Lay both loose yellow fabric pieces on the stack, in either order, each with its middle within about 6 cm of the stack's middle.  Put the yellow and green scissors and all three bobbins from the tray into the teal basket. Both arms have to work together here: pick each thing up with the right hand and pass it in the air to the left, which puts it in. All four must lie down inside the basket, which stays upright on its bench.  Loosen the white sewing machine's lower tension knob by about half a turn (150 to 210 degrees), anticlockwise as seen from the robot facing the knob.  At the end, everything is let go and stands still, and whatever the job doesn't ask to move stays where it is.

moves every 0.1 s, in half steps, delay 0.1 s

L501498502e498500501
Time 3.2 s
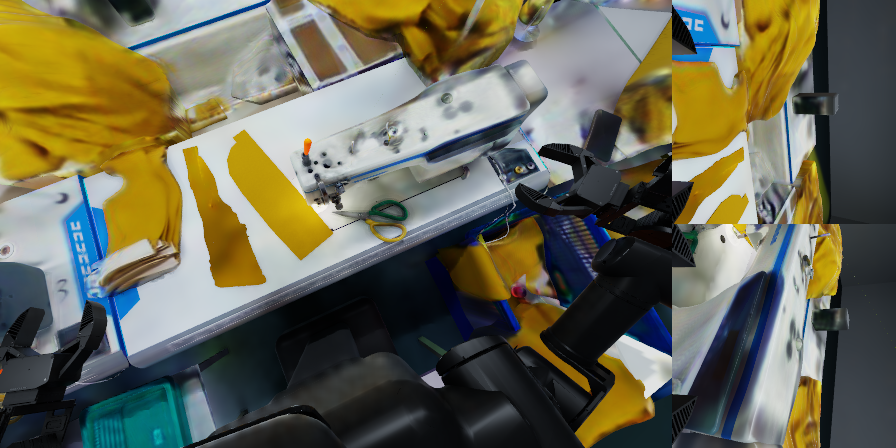C578 R591628306423529556560502580094e595639203 L381628243488527596599499513095e436649131

L505496512502500501500e494502505
L506492527504502501500e488502507
L515486540508504500500e480504511
L518484550509502499500e477504514
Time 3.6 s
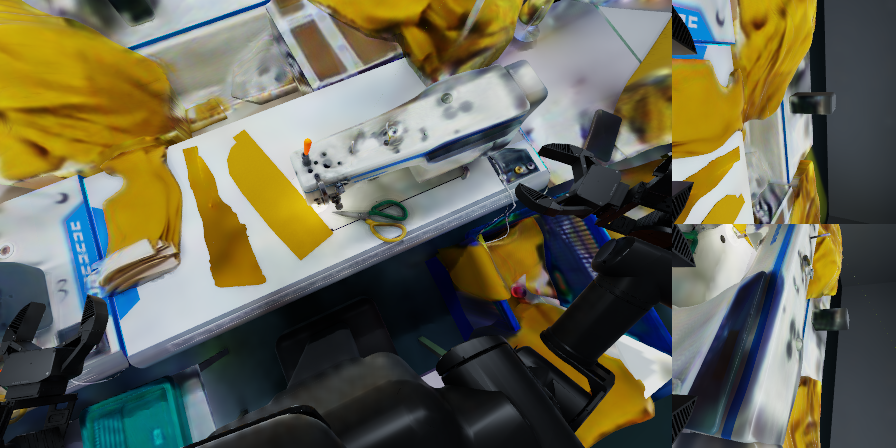C578 R591628306423529556560502580094e595639203 L382626248488524596599499513095e433650133

L524484558509502499500e471504518
L530482566511504499500e466504521
L537482570511504497500e464502522
L543486572508502494500e459502525
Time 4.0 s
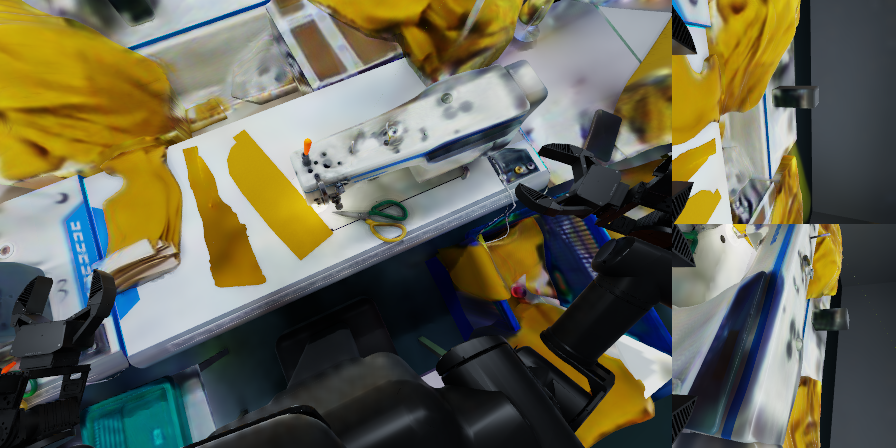C578 R591628306423529556560502580094e595639203 L387623260489517598599497512095e427650136

L549490572506502494500e456500528
L554494569506502494500e456498528
L558504564503502490500e458496529
L560514558497500489500e456494528
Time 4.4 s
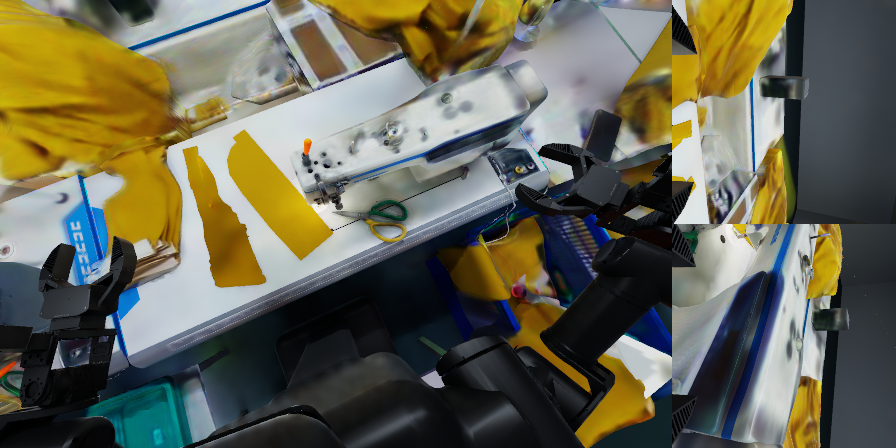C578 R591628306423529556560502580094e595639203 L395621272489514598599491513095e420650141

L558524549494498492500e455492530
L559534541492498493500e456490526
L559548533486498491500e459488525
L552558522483496493500e459486525
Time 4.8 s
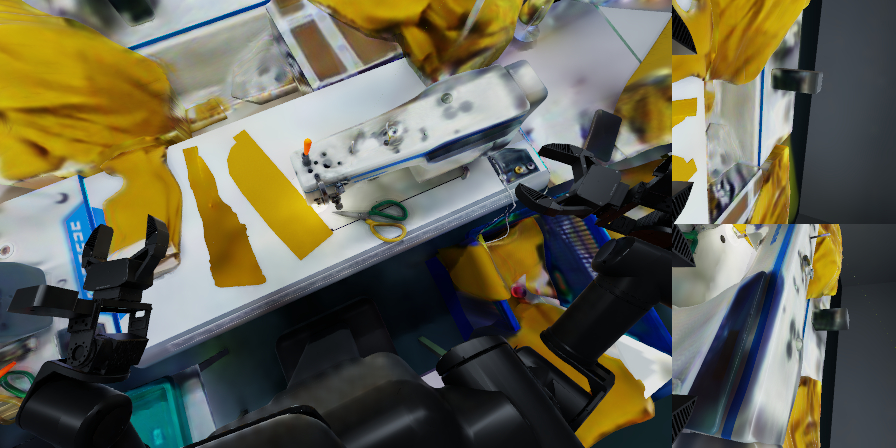C578 R591628306423529556560502580094e595639203 L407629282486521597597485517095e410648147

L545564512480492496500e462484522
L539574502476492497500e462484522
L533576494475492499500e465484519
L524578484475490501500e469484513
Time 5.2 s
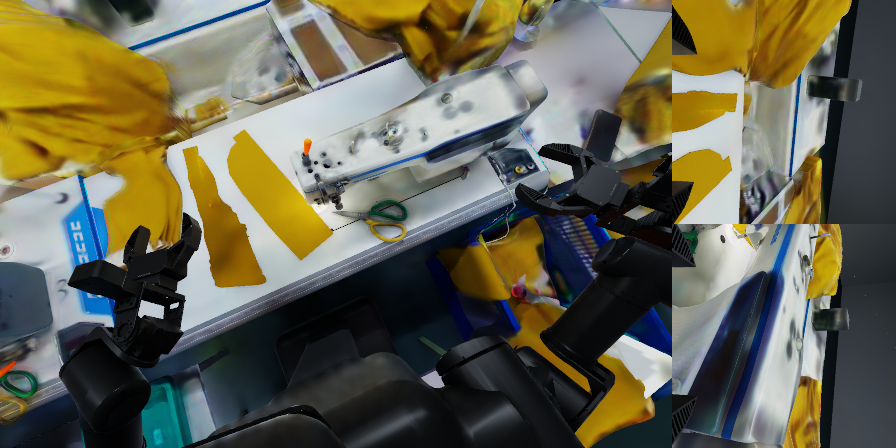C578 R591628306423529556560502580094e595639203 L414643283480536591595486527095e403645151

L518576476474490503500e471484512
L511570470475492505500e474484509
L506562468477492506500e477486506
L501554469482492505500e482488505
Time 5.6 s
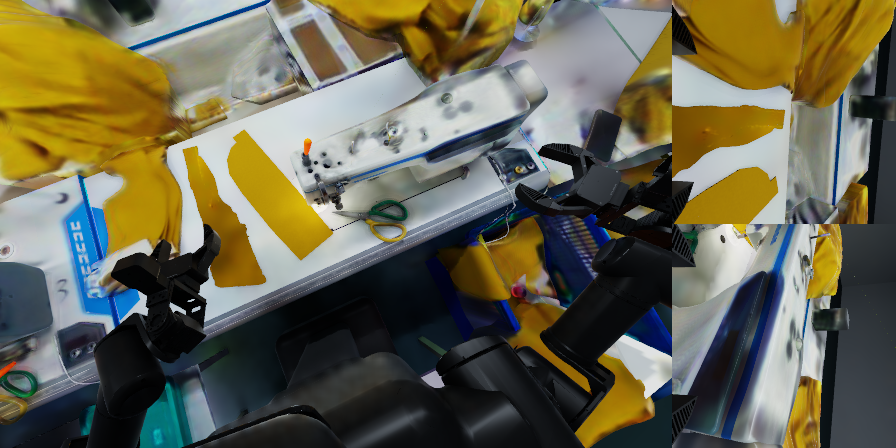C578 R591628306423529556560502580094e595639203 L416657277472551581593494536095e398642153

L499542475484494505500e486490504
L498532479486496504500e488492505
L497516489493498502500e493494502
L497508495e496498499
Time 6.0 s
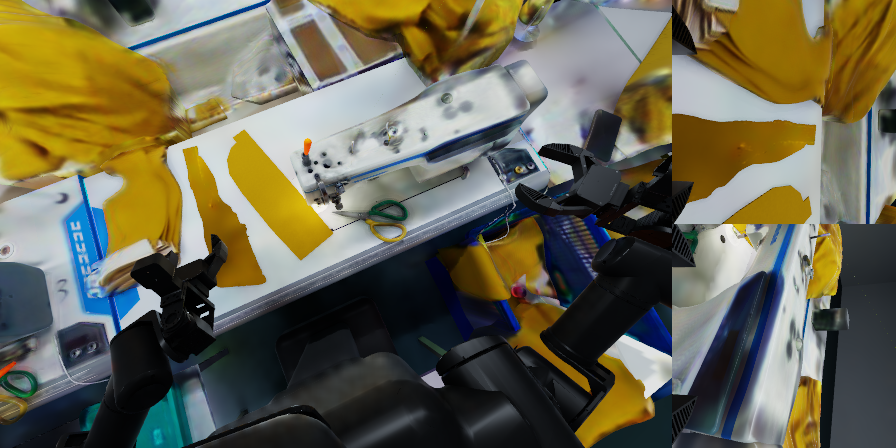C578 R591628306423529556560502580094e595639203 L416663273468557576592499539095e395640154

hold
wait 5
L498506499500500500489
L498510499500500500489
L494518498500500500470
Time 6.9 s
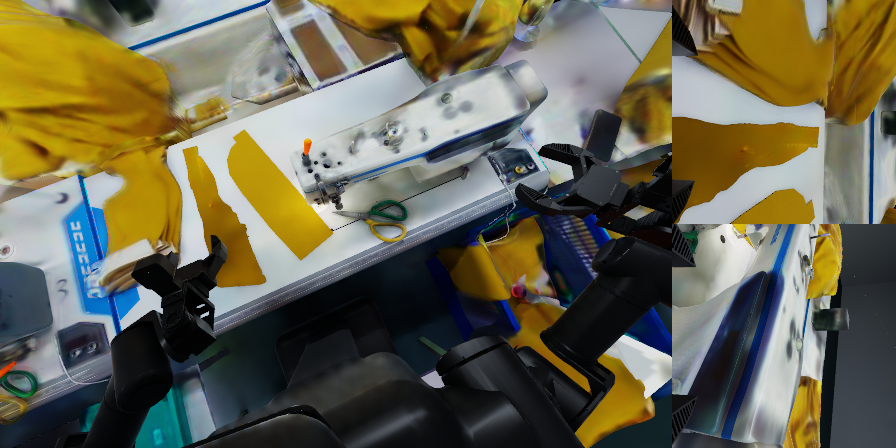C578 R591628306423529556560502580094e595639203 L416665272467557575592500540089e395640153

L492522498500500500475
L493526496499500502464
L495524496500502500475
L499518496498502499485
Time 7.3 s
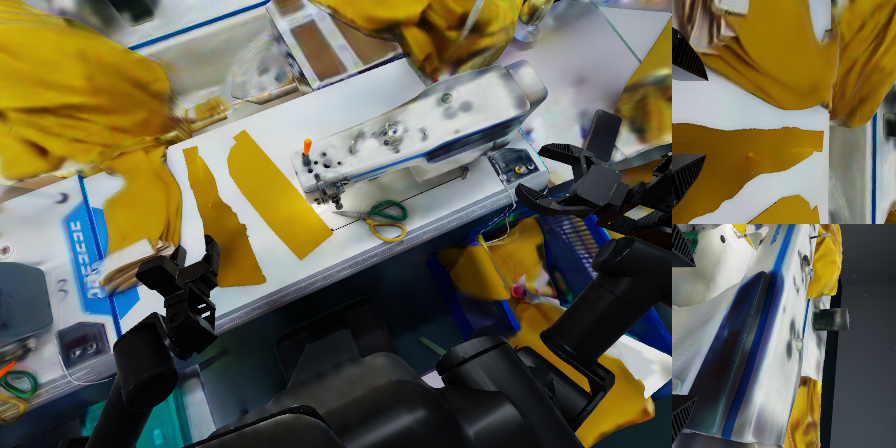C578 R591628306423529556560502580094e595639203 L414669272468557576592500539051e395639151

L497514497498500499491
L498512499500500500495
L500514500
L501512498
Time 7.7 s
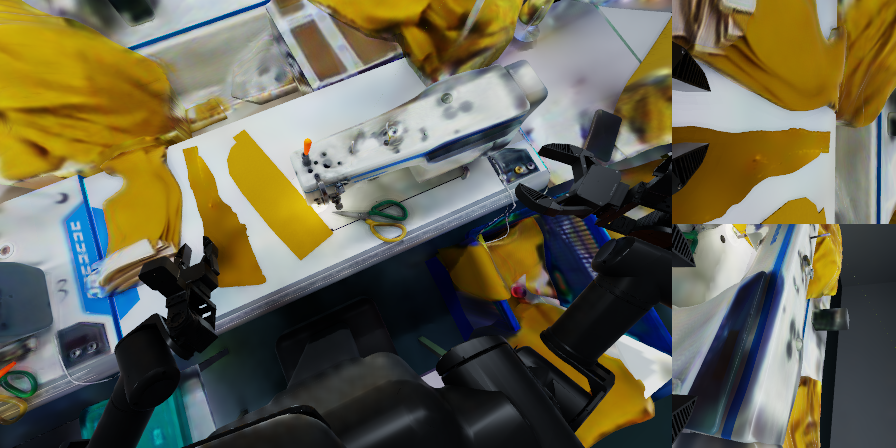C578 R591628306423529556560502580094e595639203 L414672272468557575592500539043e395639150

L502512499
L502512501
L502508501500500500460
L502502501500500500460
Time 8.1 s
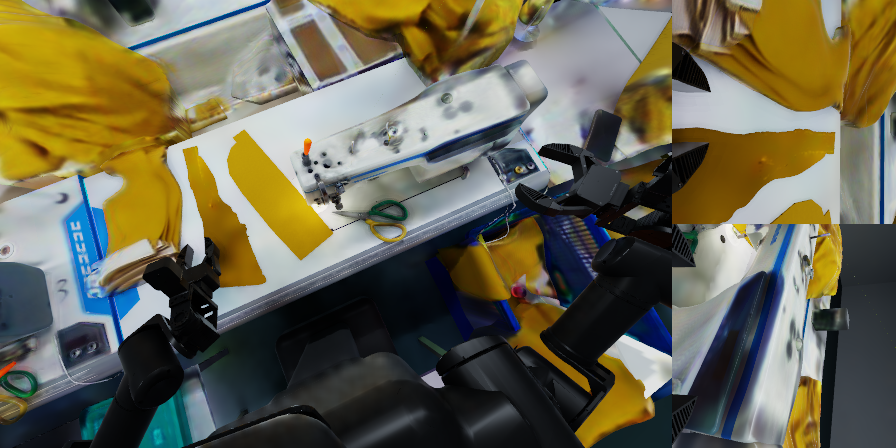C578 R591628306423529556560502580094e595639203 L413674271467557575592501539033e396639150

L502500501500500500467
L502500501501500498486
L502500501501500498491
L502500501500500500491
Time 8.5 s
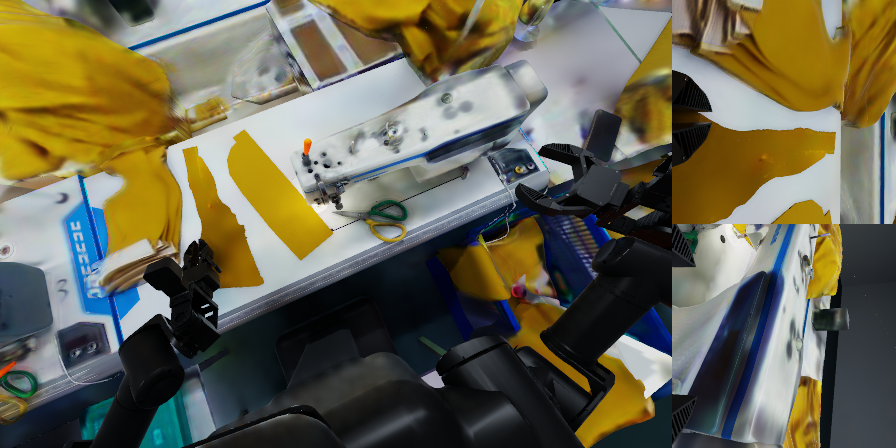C578 R591628306423529556560502580094e595639203 L414674271468557575592500539009e396639150

L502500501500500500491
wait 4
L500488500
L500478500
L499452502
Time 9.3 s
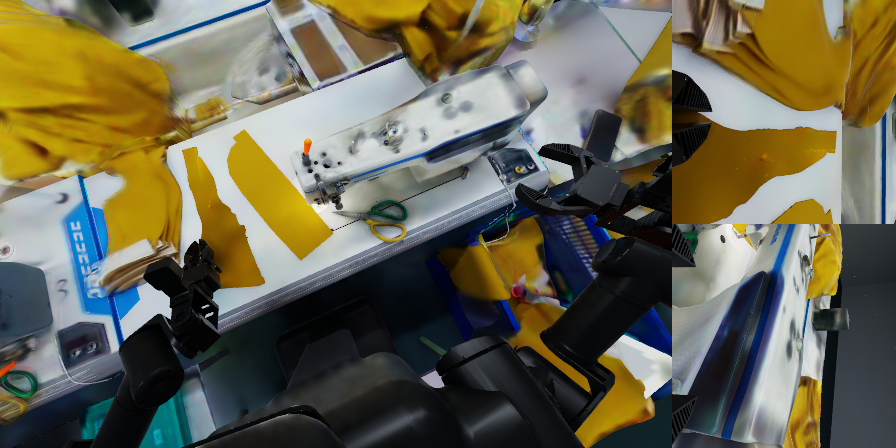C578 R591628306423529556560502580094e595639203 L414673271468558575592500539009e395639150

L498434501
L477426508
L458430508
L436450510501502502491
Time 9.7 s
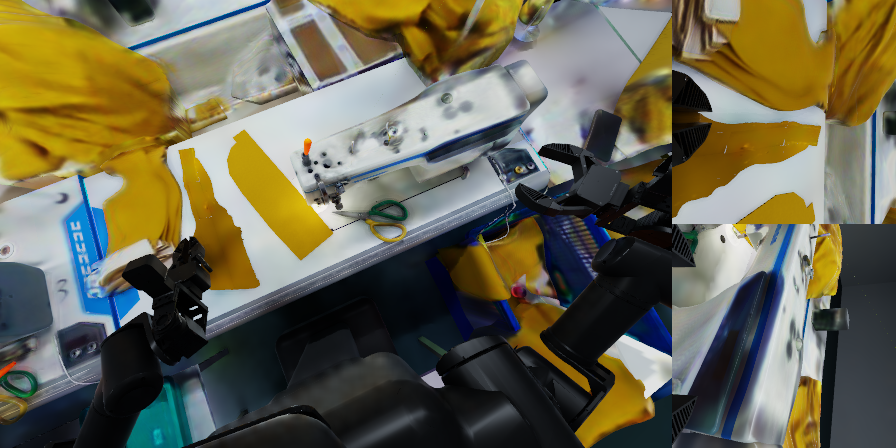C578 R591628306423529556560502580094e595639203 L411660272469558575592499539009e391635152

L429468512501506502491
L426482511501508502491
L425490513501512502491
L425498513499516502491
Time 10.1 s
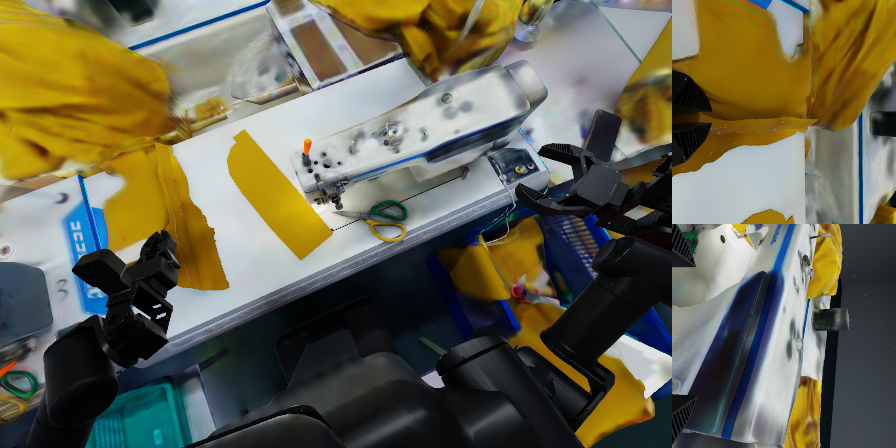C578 R591628306423529556560502580094e595639203 L398656275475557578595499531009e383626150

L421500511499516502491
L446500506499508502491
L448504507499510502491
L442506512500518500491
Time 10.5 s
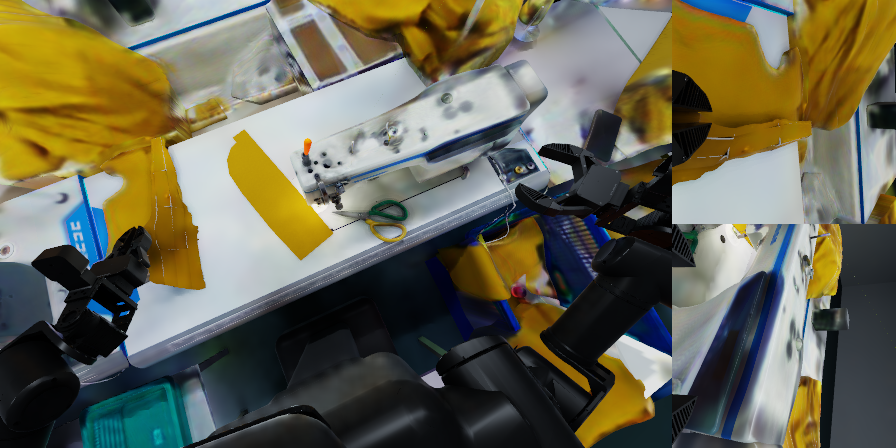C578 R591628306423529556560502580094e595639203 L387656277484557581598499520009e378616147

L421504511499514502491
L425510506499512502491
L424514504499510502491
L449512501
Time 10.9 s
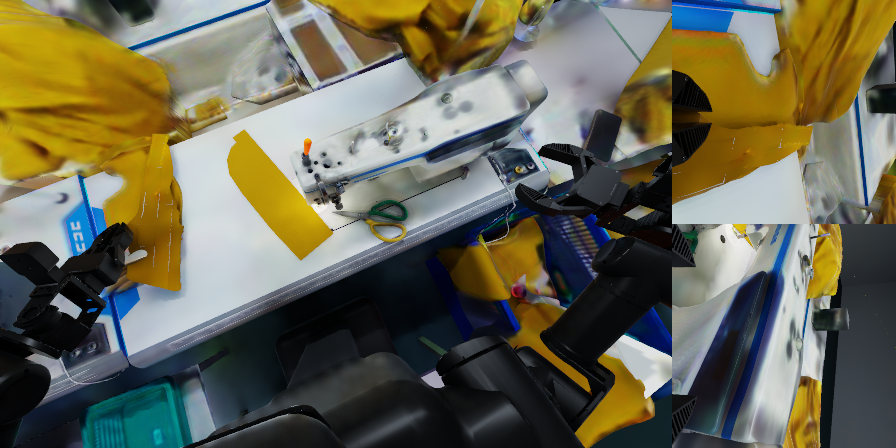C578 R591628306423529556560502580094e595639203 L373658279492557582600500510009e375610146

L459516498
L458524495
L448530492
L450532493
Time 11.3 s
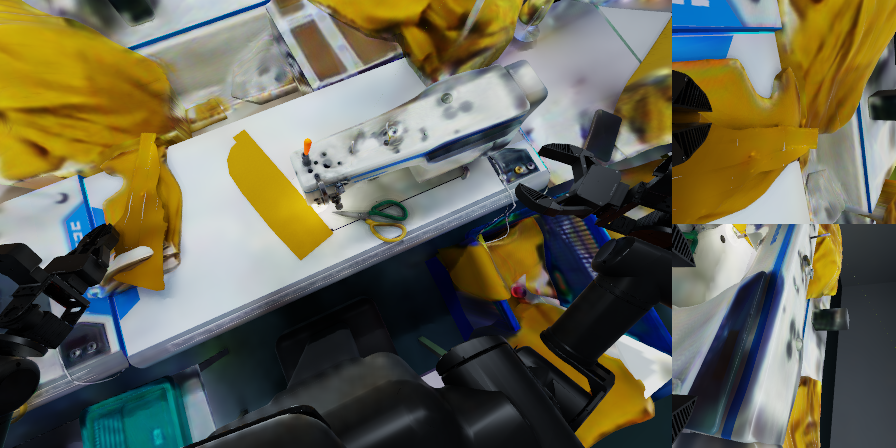C578 R591628306423529556560502580094e595639203 L363662279492557582600500510009e375610146

L464522495
L476514497
L490506499500500500527
L498502499500500500527
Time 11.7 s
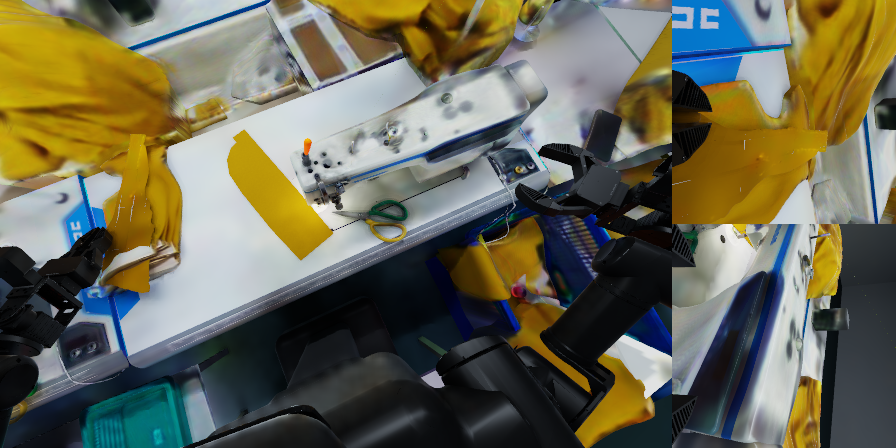C578 R591628306423529556560502580094e595639203 L358665278492557581599500510012e375610146

L502500501500500500523
L502500501500500500510
hold
hold
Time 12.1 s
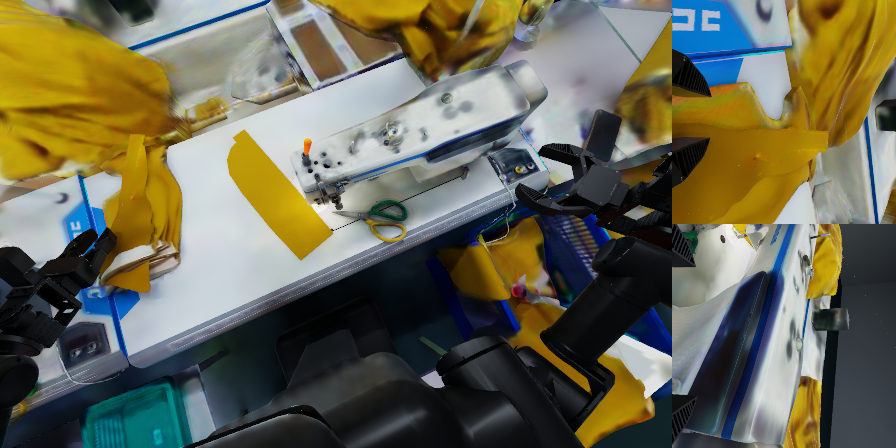C578 R591628306423529556560502580094e595639203 L358665278492557581599500510035e375610146

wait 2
L500482500
L500464500
L510438507
L527426515
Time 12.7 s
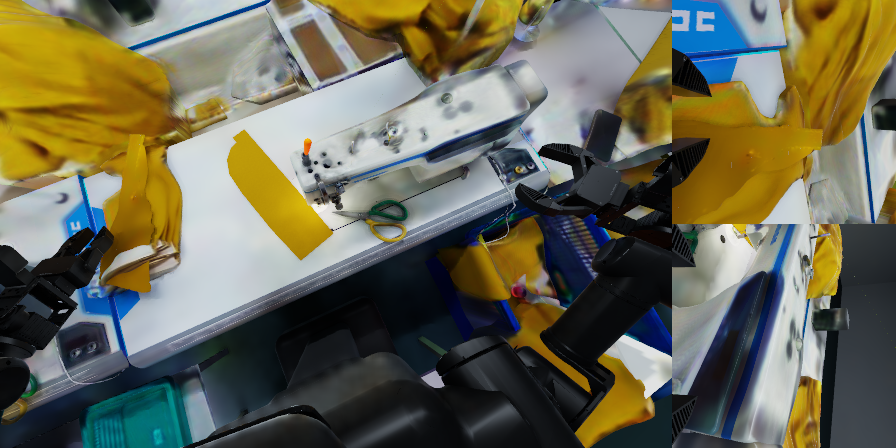C578 R591628306423529556560502580094e595639203 L359660278492558581599500511035e374608147

L550416528
L562418536
L576422540
L576422540
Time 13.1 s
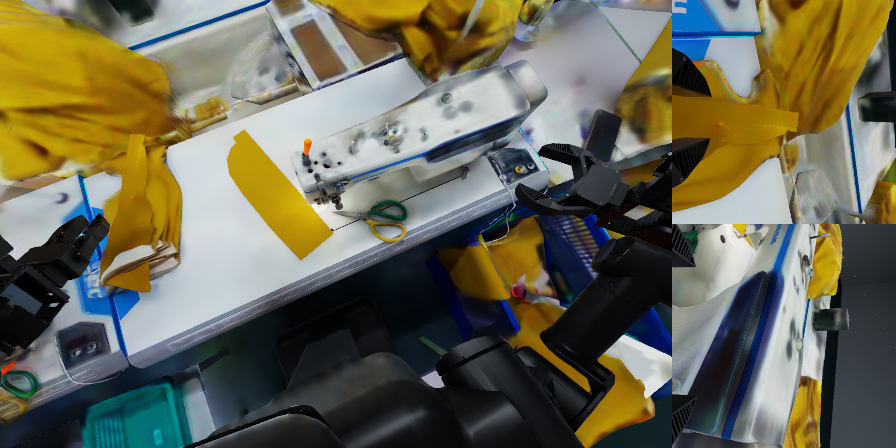C578 R591628306423529556560502580094e595639203 L371645284491558581599500511035e373608152

L559434533
L542448526
L519474512
L507488504
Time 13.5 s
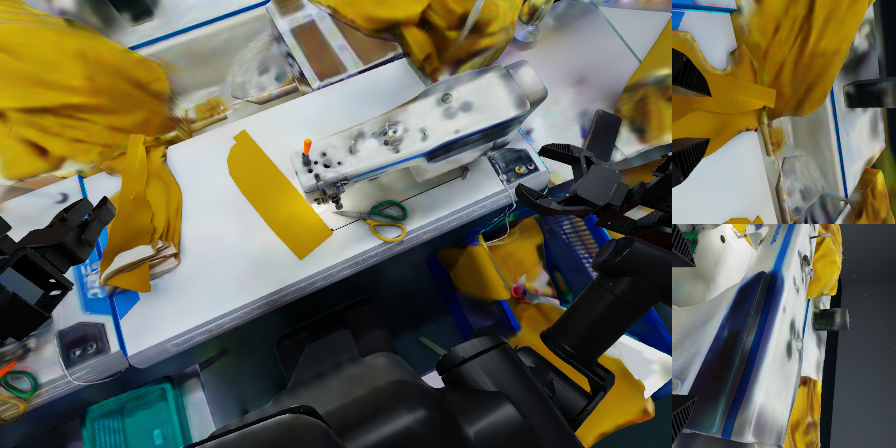C578 R591628306423529556560502580094e595639203 L380634289492557582599500510035e373611160

L500500500
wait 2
L501508502e501506502
L507526511500496500500e509524511
L519554520498492499500e522548524
